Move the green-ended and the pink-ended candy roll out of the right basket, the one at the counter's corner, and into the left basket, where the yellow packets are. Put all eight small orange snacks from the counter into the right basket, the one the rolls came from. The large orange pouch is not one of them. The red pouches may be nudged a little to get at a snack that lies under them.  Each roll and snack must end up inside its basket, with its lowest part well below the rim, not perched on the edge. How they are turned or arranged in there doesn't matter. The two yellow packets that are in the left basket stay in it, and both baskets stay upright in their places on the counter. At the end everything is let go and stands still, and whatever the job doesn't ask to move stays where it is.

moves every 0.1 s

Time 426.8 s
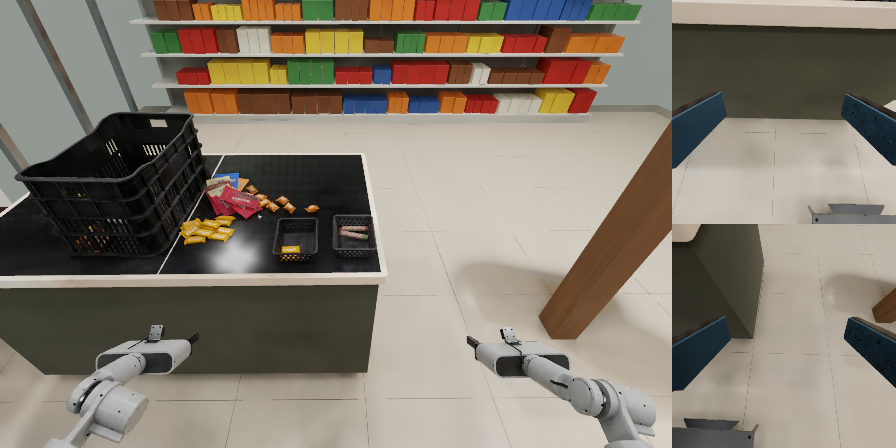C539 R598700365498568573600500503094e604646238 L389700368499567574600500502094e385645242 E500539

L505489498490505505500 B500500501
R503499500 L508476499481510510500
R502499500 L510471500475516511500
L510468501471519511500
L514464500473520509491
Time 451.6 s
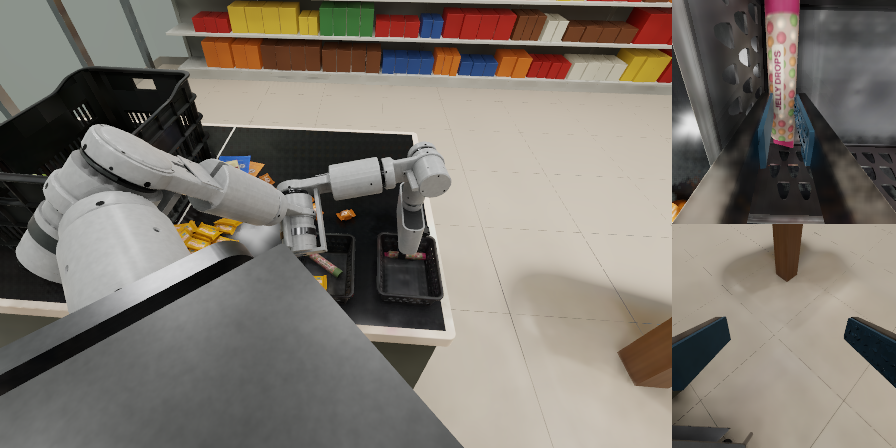C546 R664695237556568547564500423094e566640155 L544673390502600502490502400016e478605373 E552546

L499501498
L499502498
L499502498
L499502498
L499502498
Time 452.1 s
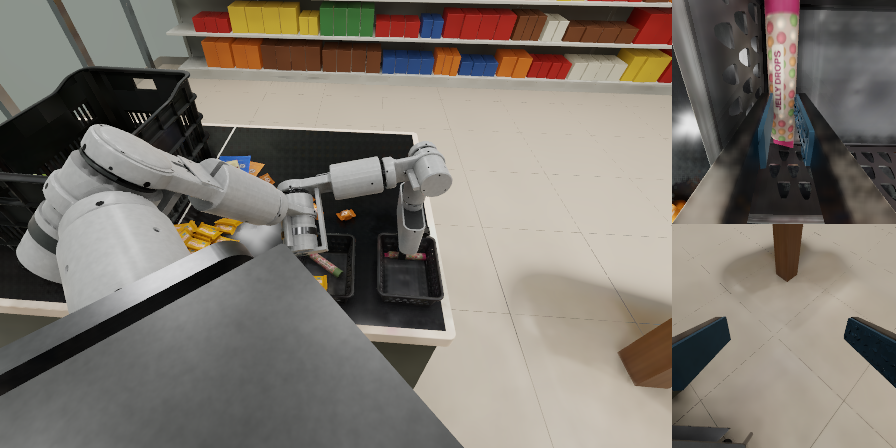C546 R664695237556568547564500423094e566640155 L544673390502600501491501400016e478605373 E552546

L499502498
L499502498
L500502498
L499502498
L499502498
L499502498
L499502498
L499502499
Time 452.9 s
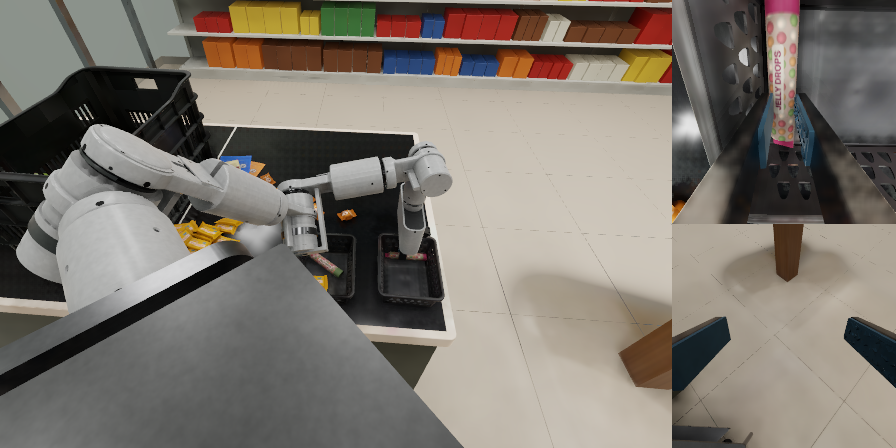C546 R664695237556568547564500423094e566640154 L544673390502600501490501400016e478605373 E552546

L499502499
L499502498
L499502499
L499502499
L499502498
L499502498
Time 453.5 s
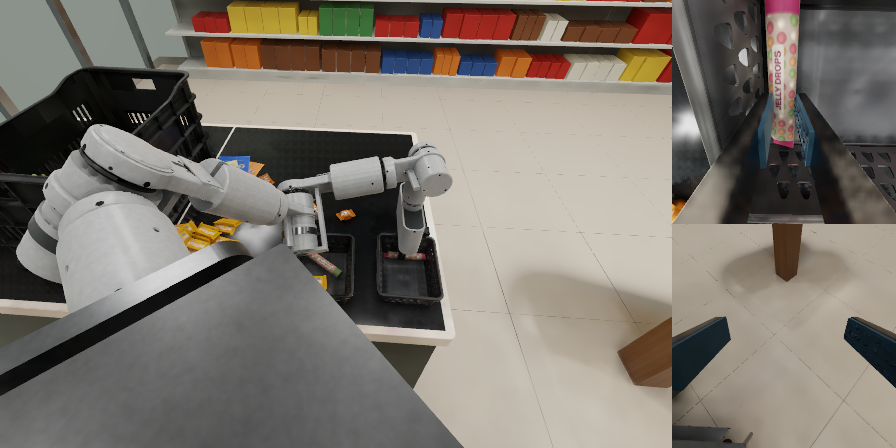C546 R664695237556568547564500423094e566640155 L543673390501600501491501400016e478604373 E552546

L499488498
L499475498
L496461500500500500488
L491451501
L473465501499501501500
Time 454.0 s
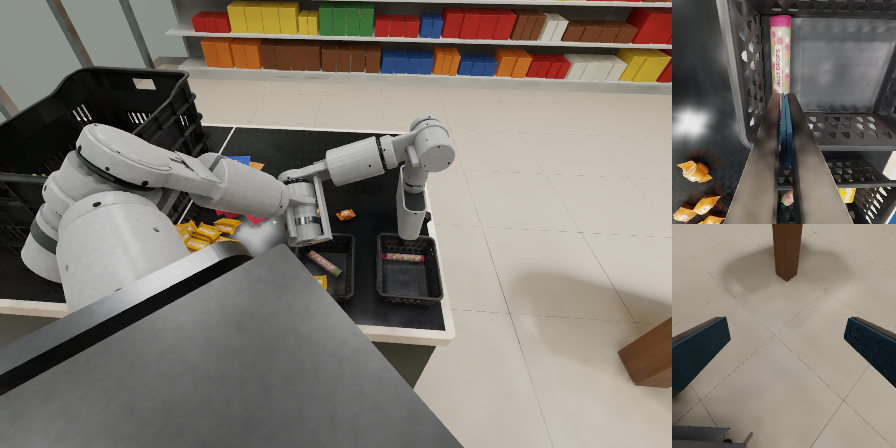C546 R664695237556568547564500423094e566640155 L541659388500600500490500401000e479601376 E552546

L500500500500500500500
L500500500500500500500
L491491499
L495498501
hold
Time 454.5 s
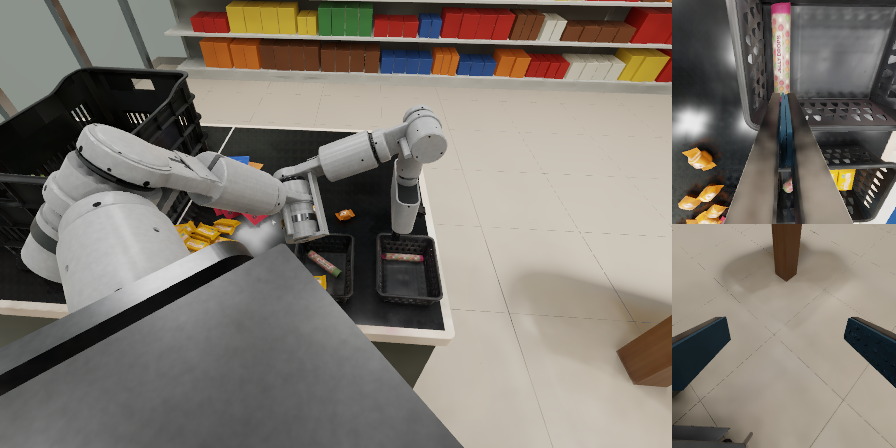C546 R664695237556568546564500423094e566640154 L537655389500600499489499401000e476601377 E552546

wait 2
L512506497500500500533
L523513495500499500533
L519523496500500499525
L512532497500500499511
L505534498
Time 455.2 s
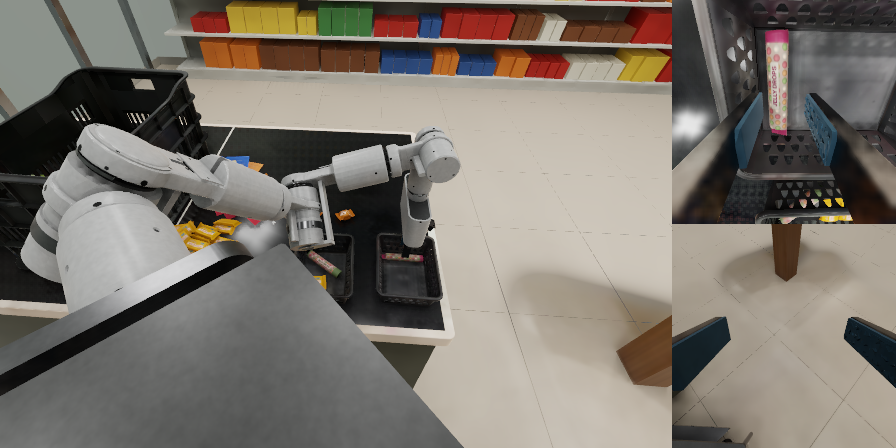C546 R664695237556568546564500423094e566640154 L544666387501600499490499400033e480602373 E552546

L501531499
L500525500
L500519500
L500510499500500501467
L499503499500500501467
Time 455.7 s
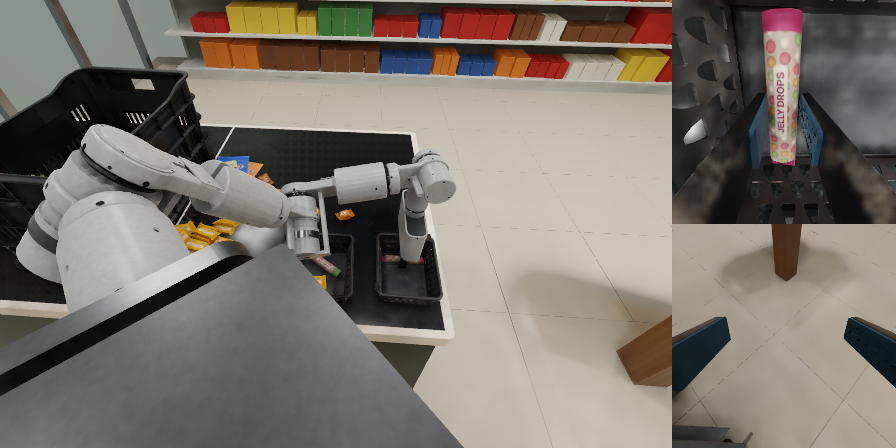C546 R664695237556568546564500423094e566640154 L544676386499600499491499400021e480605371 E552546

L500500500500500500478
L500500500500500500481
L500500500500500500481
L500501500500500500481
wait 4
L500486500
L500472500
L497458500
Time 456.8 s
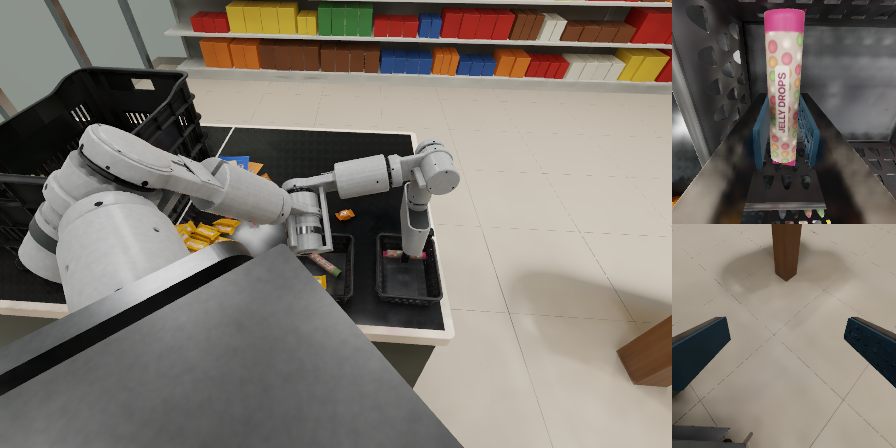C546 R664695237556568546564500423094e566640154 L544668386499600499490499401019e480604373 E552546

L493448501
L475461501499497500490
L457478501498494501490
L445492500497491504490
L439500500495487505490
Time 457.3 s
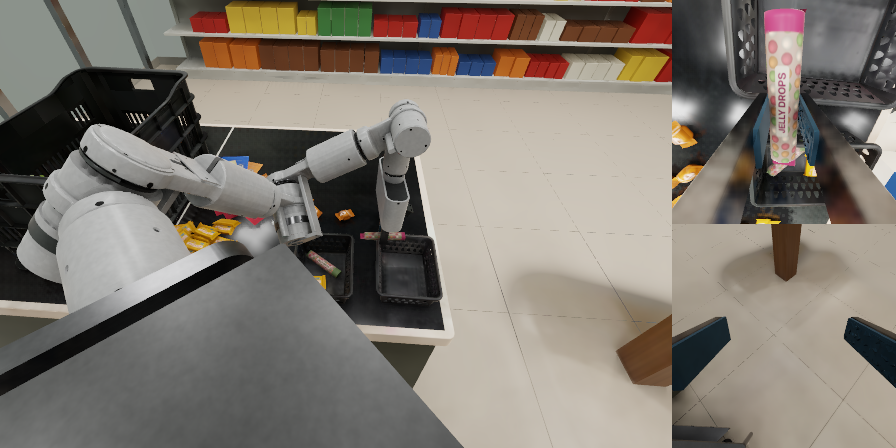C546 R664695237556568546564500423094e566640154 L528652387498600496499496400019e472603378 E552546

L437502500495486505490
L437502500495486506490
L441506500496488505490
L446510500497490504490e450505508
L463525500499495502490e452504506
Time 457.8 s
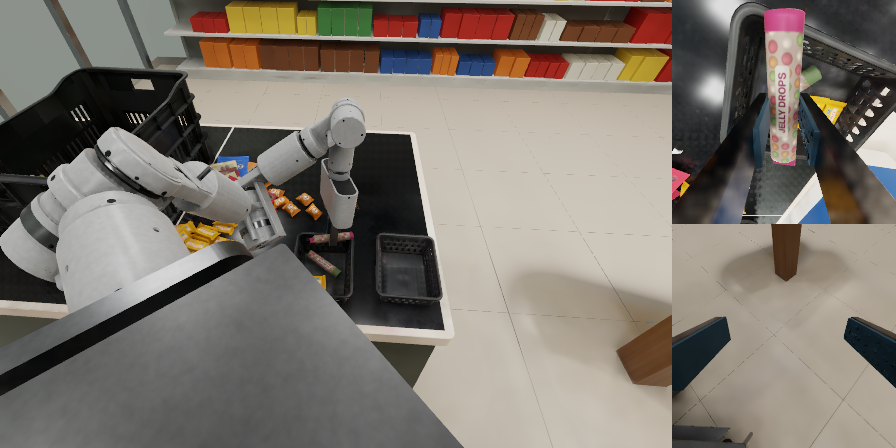C546 R664695237556568547564500423094e566640154 L494656387491599487525489404019e448611380 E552546

L478537502502499500490
L490535499
L497529498501500499490
L500515500501500499514
L499504500500500500510
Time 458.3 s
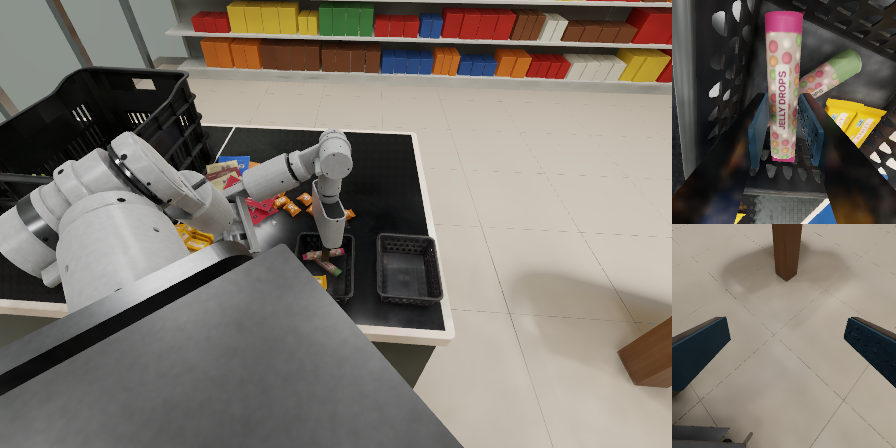C546 R664695237556568546564500423094e566640154 L490669387492599489525491404023e438616377 E552546

L500500500500500500506
hold
hold
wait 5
L500485500499500501500
L500470501497500502500
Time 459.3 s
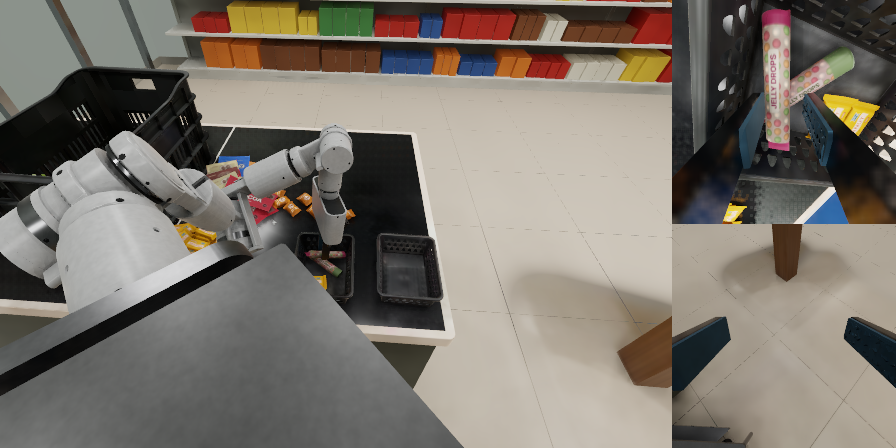C546 R664695237556568546564500423094e566640154 L490665387491599488525490404030e440613379 E552546

L507467517499499501504
L512469531
L519481547504496497515e510468523
L523495559507493496513e508472519
L525500563508492495511
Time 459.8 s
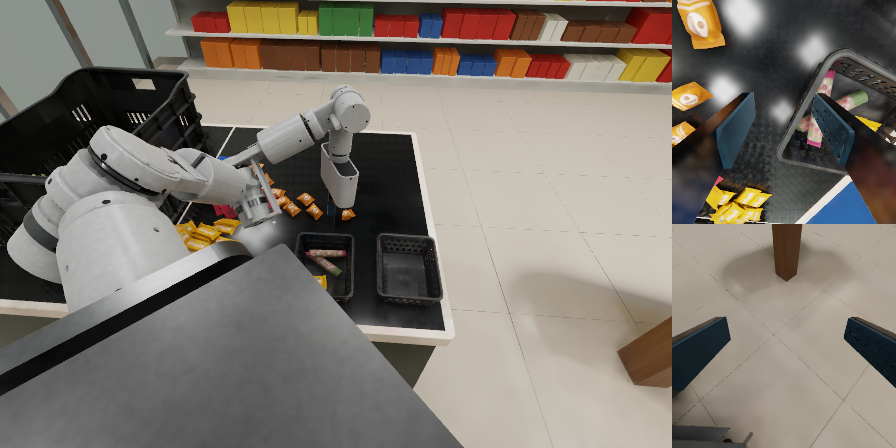C546 R664695237556568546564500423094e566640154 L499655410494600493532495405048e447600388 E552546

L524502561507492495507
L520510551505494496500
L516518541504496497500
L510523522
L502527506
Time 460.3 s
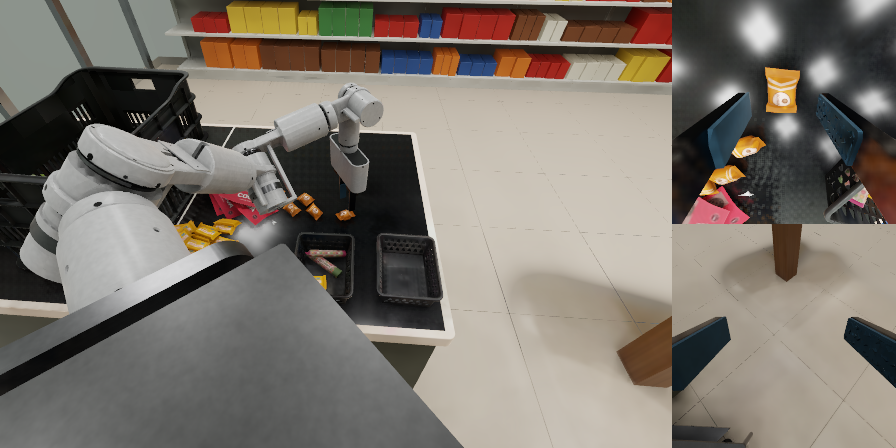C546 R664695237556568546564500423094e566640154 L507663431500600500540500408052e454594390 E552546

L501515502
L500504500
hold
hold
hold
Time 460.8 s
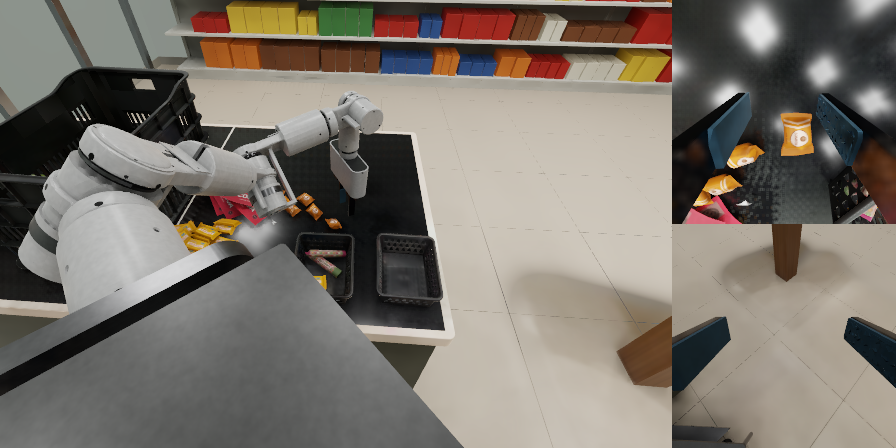C546 R664695237556568546564500423094e566640154 L507666431500600500540500408052e454595390 E552546

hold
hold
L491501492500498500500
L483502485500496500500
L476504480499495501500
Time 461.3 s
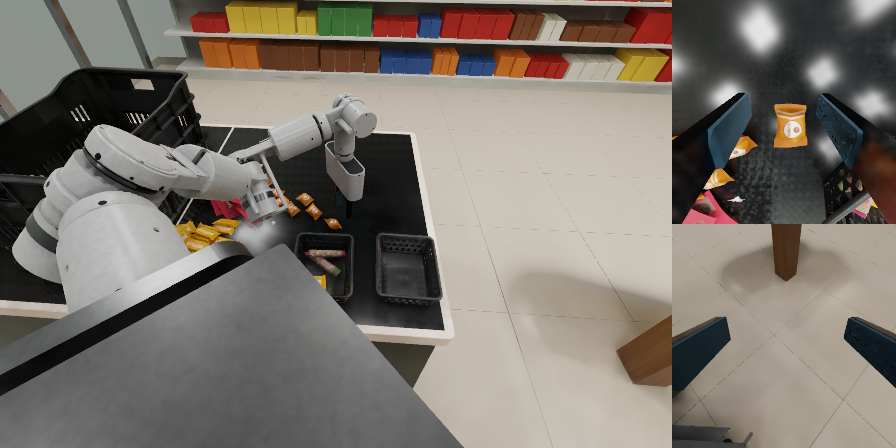C546 R664695237556568546564500423094e566640154 L504666428501600500542500409052e450598389 E552546

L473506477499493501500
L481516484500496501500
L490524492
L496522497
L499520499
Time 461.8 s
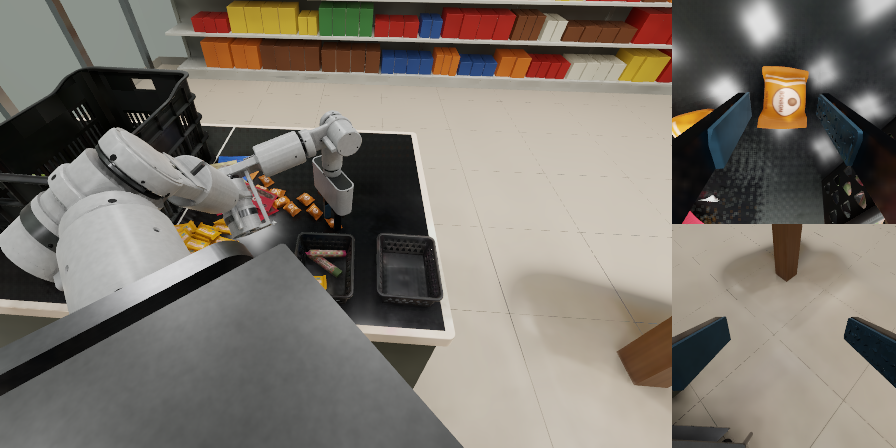C546 R664695237556568546564500423094e566640154 L496674421500600500548500412052e441606385 E552546

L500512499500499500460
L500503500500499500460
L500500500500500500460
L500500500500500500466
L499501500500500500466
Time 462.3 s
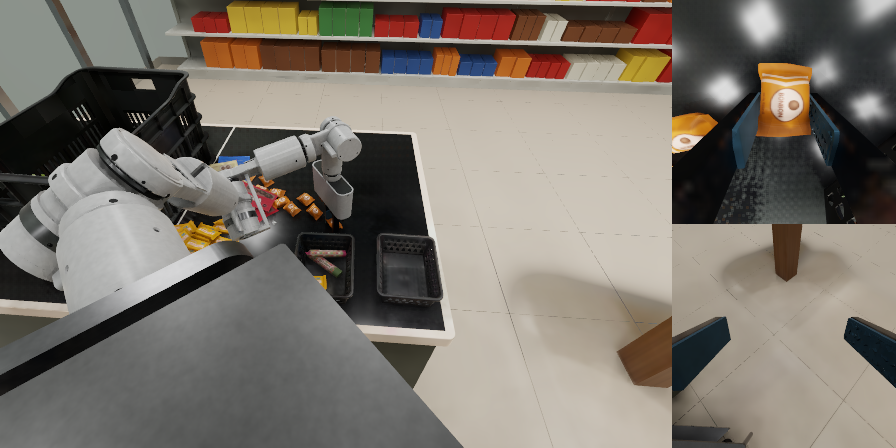C546 R664695237556568546564500423094e566640154 L496677421499600500548500412035e441606385 E552546

L500501500500500500466
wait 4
L500487500
L499473500
L502458499
L505448497
L518460486500505499490
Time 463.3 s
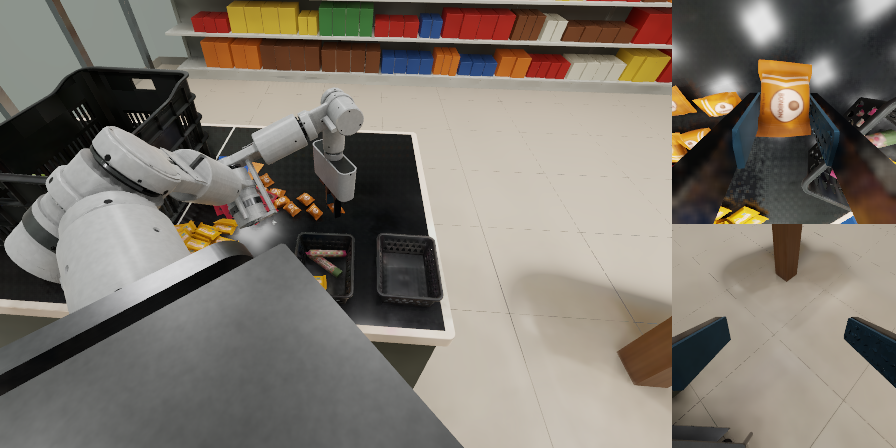C546 R664695237556568546564500423094e566640154 L498658419500600500547500412035e445601388 E552546

L530475476500509499490
L540489467500516500490
L546497462500522500490
L547500461500524500490
L546501460499524500490
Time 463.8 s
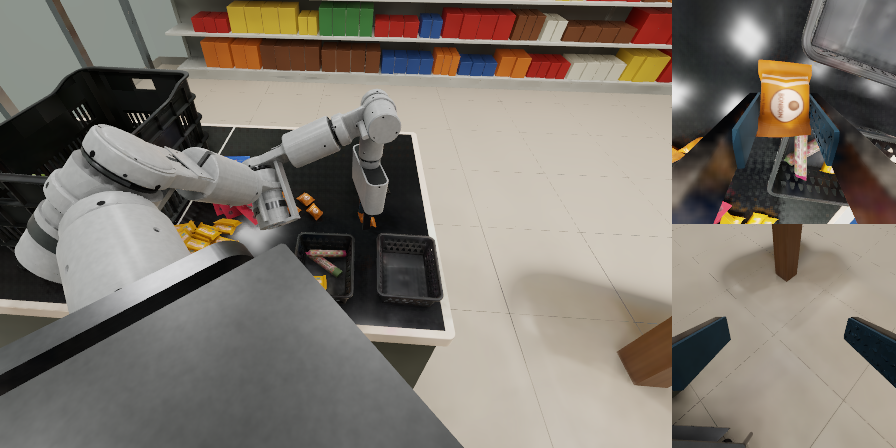C546 R664695237556568546564500423094e566640154 L517653402499600500517500402035e459600386 E552546

L547501460499522499490
L546502462500520500490
L534515471500512500490
L524527480500505499490
L511537490
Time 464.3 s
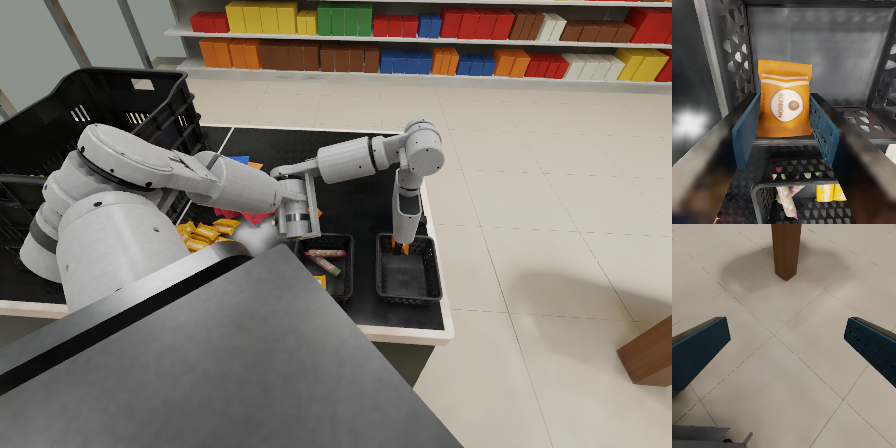C546 R664695237556568546564500423094e566640154 L538661385500600499488499401035e474601378 E552546

L503542497
L500536499
L499527500
L499514500500500500514
L500503500500500500510
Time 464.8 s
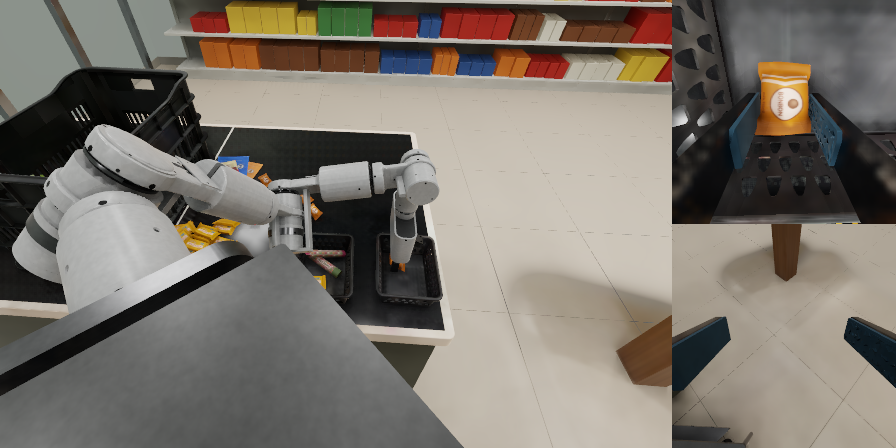C546 R664695237556568546564500423094e566640154 L538675384500600499488499401041e472606376 E552546

L500500500500500500507
hold
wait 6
L500487500
L500473500
L497460504
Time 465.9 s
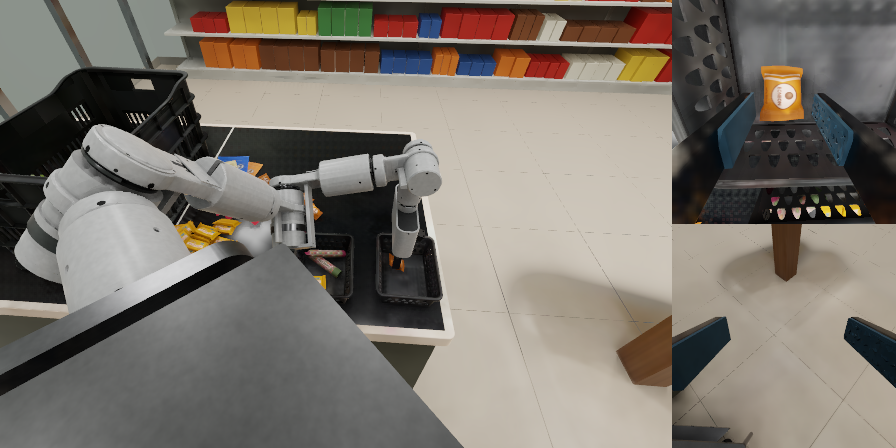C546 R664695237556568546564500423094e566640154 L538667384500600499488499401045e472604377 E552546

L493453508
L479468521501506500500
L466484532501511500500
L457494538500515501500
L454500542500519501500
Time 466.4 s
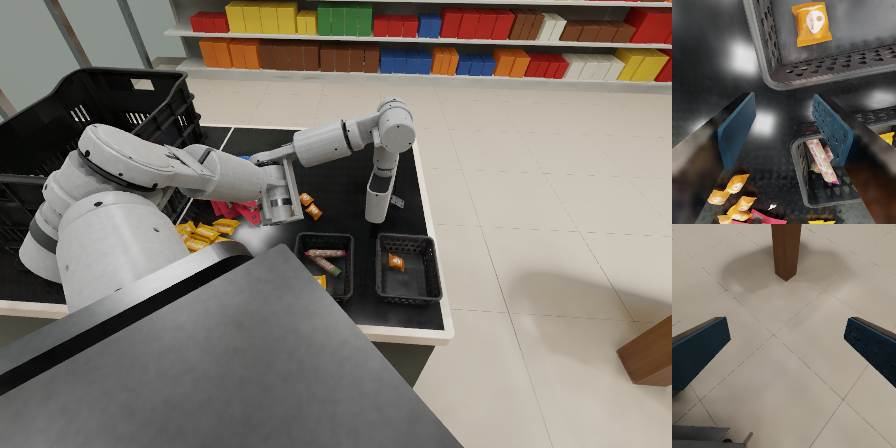C546 R664695237556568546564500423094e566640154 L523655399499600499468499405045e461596387 E552546

L452502543501520500505
L453501541500522500505
L453501541500522500500
L453501543501521500500
L453501542501519501500
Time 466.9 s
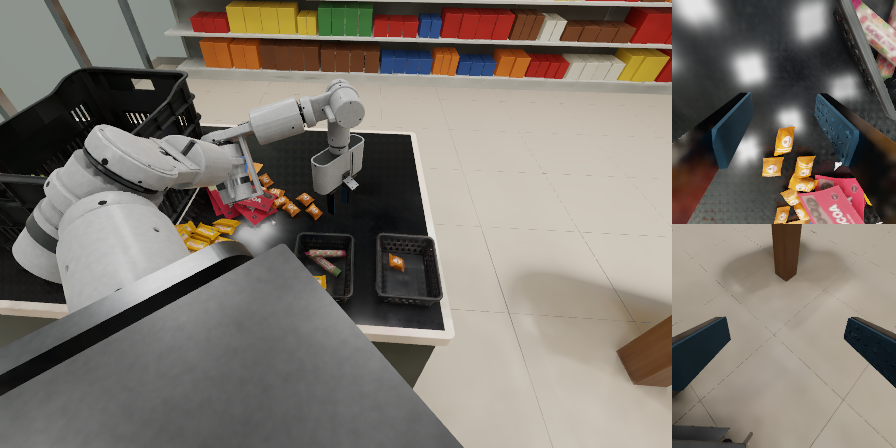C546 R664695237556568546564500423094e566640154 L498655421500600500431500428050e439589395 E552546

L453501542500516501500
L463512533500511500500
L471521525501505500500
L484525512
L495525503
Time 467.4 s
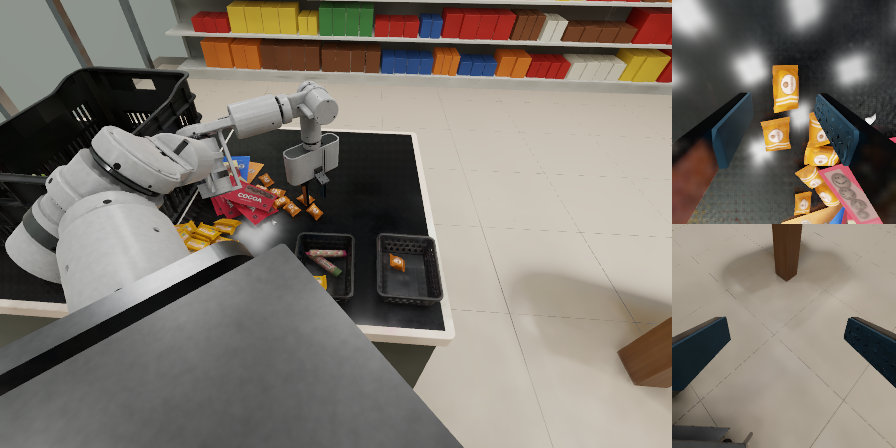C546 R664695237556568546564500423094e566640154 L483663435500600501421500438050e429587395 E552546

L499514500
L500504500
hold
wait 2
L499511501499498499500
L498523502499496499500
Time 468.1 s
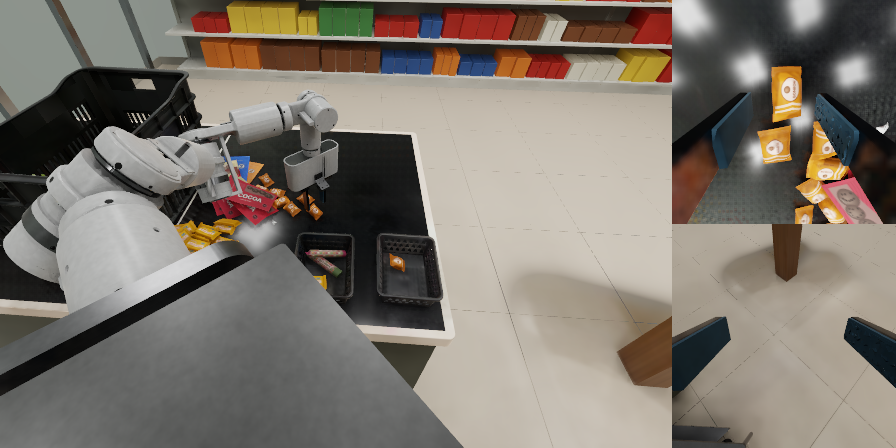C546 R664695237556568546564500423094e566640154 L483669436500600500422500437050e429589394 E552546

L498524500
L500522499
L500513500500500500460
L500504500500500500460
L500501500500500500461
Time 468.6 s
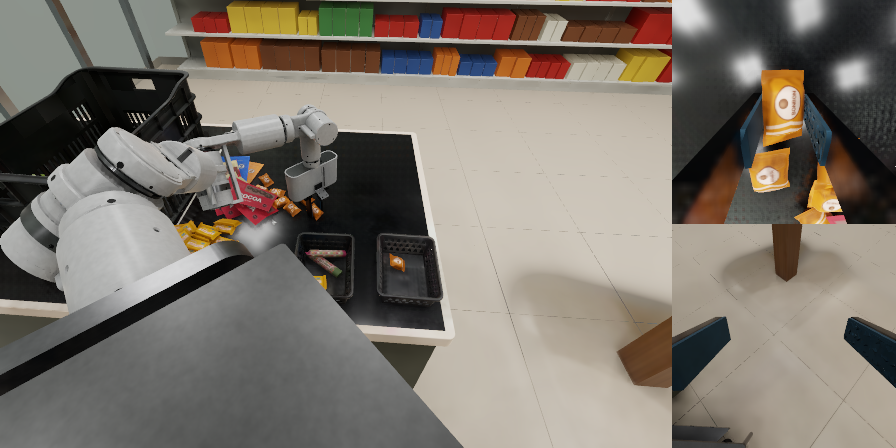C546 R664695237556568546564500423094e566640154 L482677435500600499423500436029e429592393 E552546

L500500500500500500472
L500500500500500500472
L500501500500500500472
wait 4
L500485500
L500471500
L503456498
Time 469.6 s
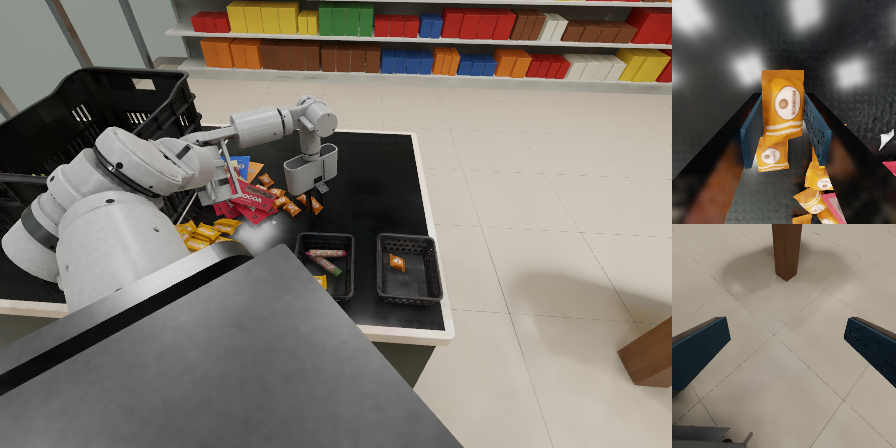C546 R664695237556568546564500423094e566640154 L483668435500600499423500436028e429590394 E552546

L505447494
L516461480500497500490
L527478465500493500490
L534491455500490500490
L537499451499486500490
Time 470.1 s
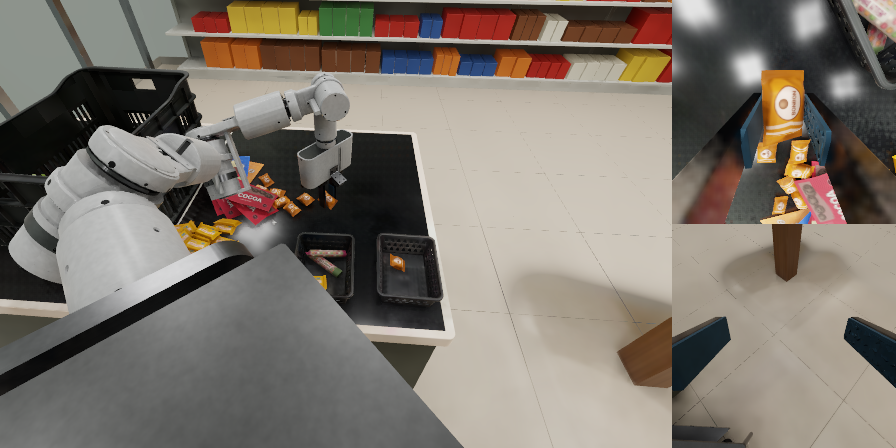C546 R664695237556568546564500423094e566640154 L495653419500600499434500425028e435589395 E552546

L538501449499484500490
L539501448500483500490
L540501449500483500490
L540501449500482500490
L539500449500482500490
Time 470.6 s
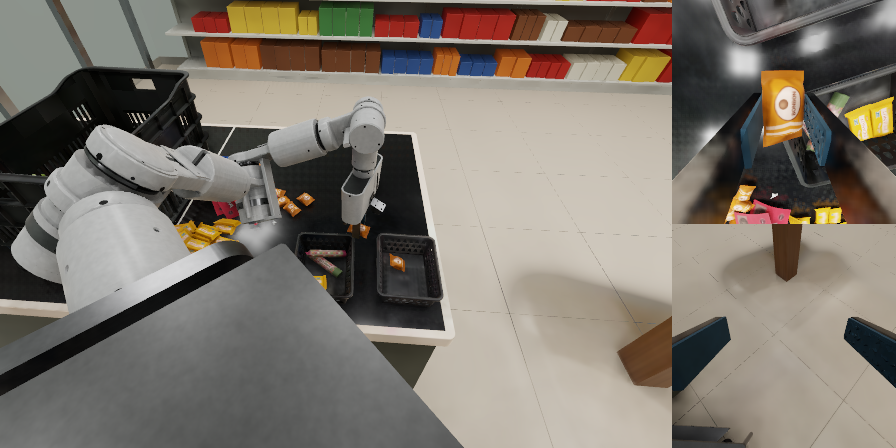C546 R664695237556568546564500423094e566640154 L515653391500600499464499407028e454599387 E552546

L540500448499484500490
L540500448499486500490
L539500449500487499490
L531513459500491499490
L522526470500496500490
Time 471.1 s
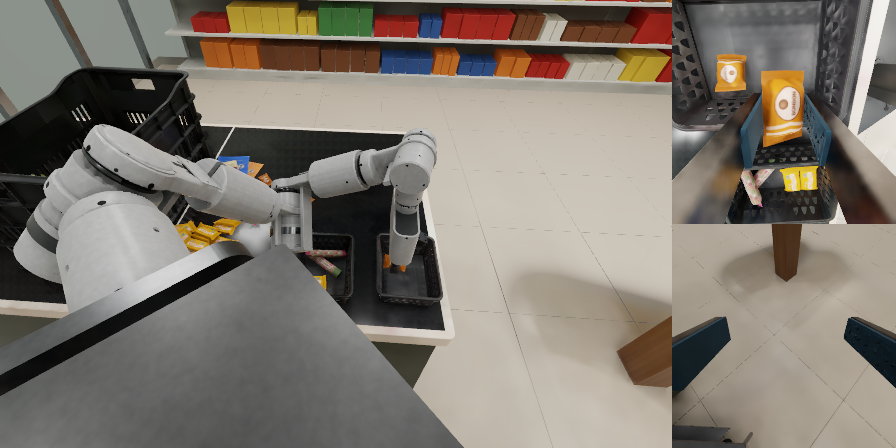C546 R664695237556568546564500423094e566640154 L534656366501600499486499401028e474606375 E552546

L511537484
L503544495
L500538499
L500529499
L499515500500500500514
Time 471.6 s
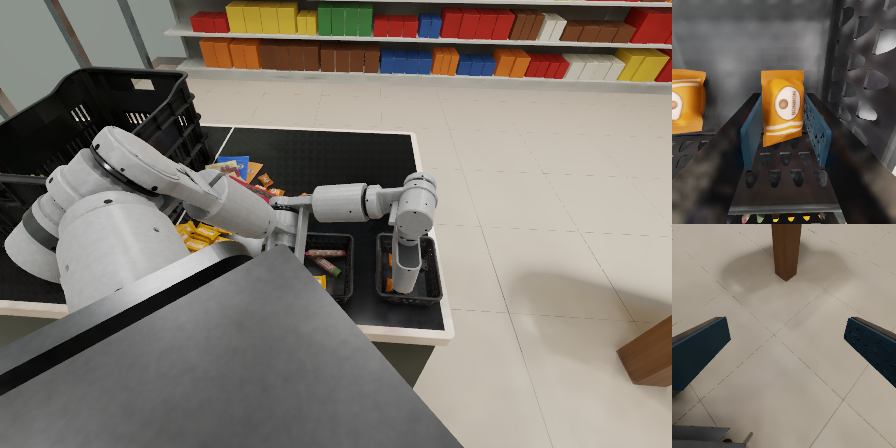C546 R664695237556568546564500423094e566640154 L536673363501600499487499401028e472613370 E552546

L500503500500500500510
L500501500500500500506
hold
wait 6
L500486500
L500472500
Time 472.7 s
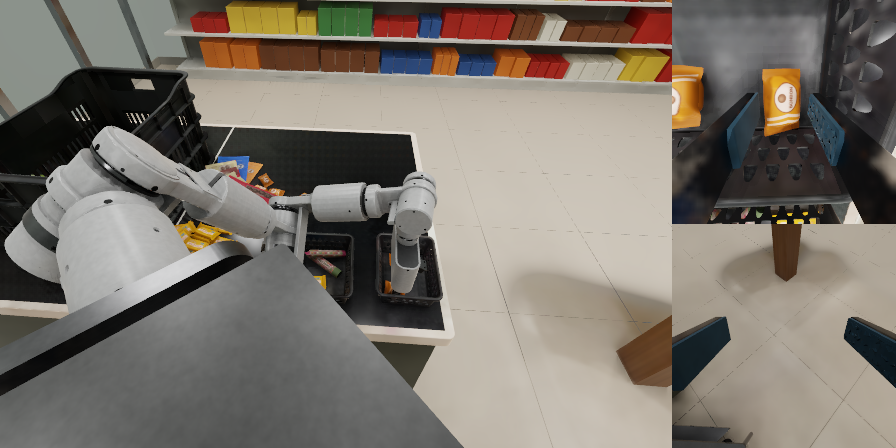C546 R664695237556568546564500423094e566640154 L536671363500600499487499401038e472612371 E552546

L497460504
L493453508
L481467521500503500500
L468484534500506500500
L461495541500507500505
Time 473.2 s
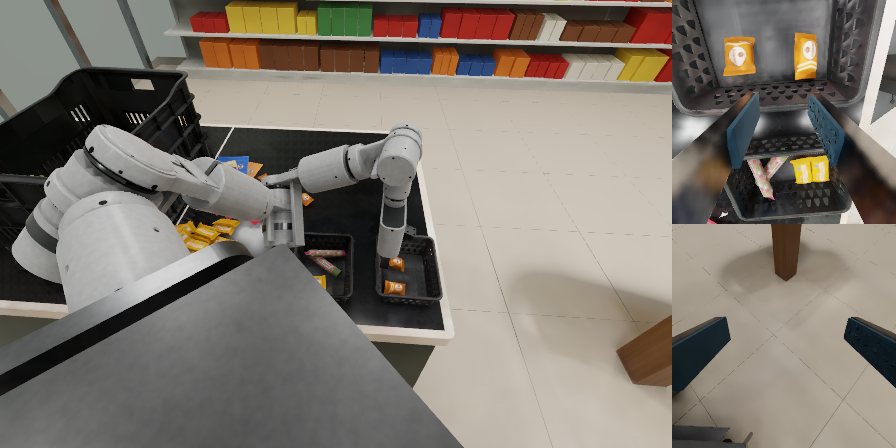C546 R664695237556568546564500423094e566640154 L528654372501600499482499402038e469605378 E552546

L457501545501509501505
L456501544501511500505
L455501545500512500500
L456502544500513501500
L455501546501512501500
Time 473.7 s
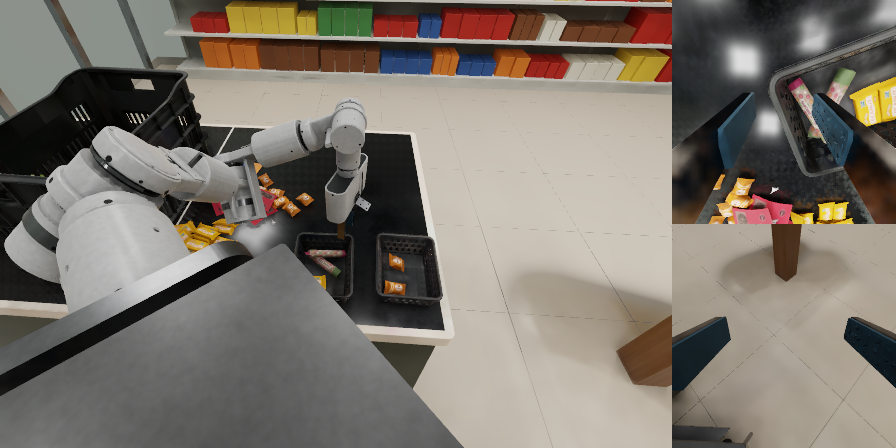C546 R664695237556568546564500423094e566640154 L503655399500600500457500410045e441598390 E552546

L456501545500512500506
L455501545500513500506
L455501545501512501500
L455501545501511501500
L456501544500510500500
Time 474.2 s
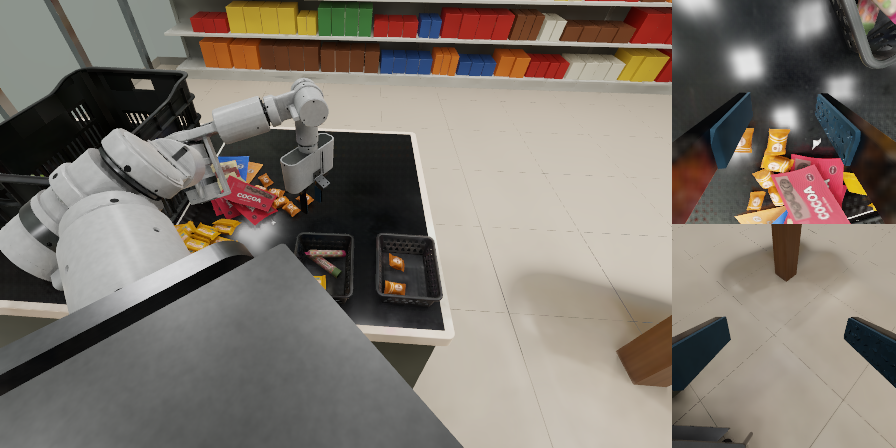C546 R664695237556568546564500423094e566640154 L479655423500600500436500423051e421588393 E552546

L457501543500509500500
L466511535500505500500
L473521527500502500500
L486525513
L496525503
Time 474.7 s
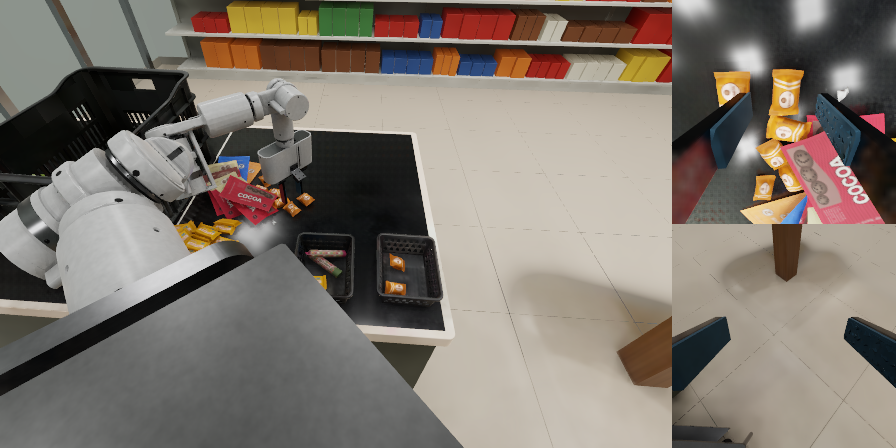C546 R664695237556568546564500423094e566640154 L466662438500600500431500427051e415585393 E552546

L499515500
L499504500
hold
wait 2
L501512500500503500500
L501523501500505501500
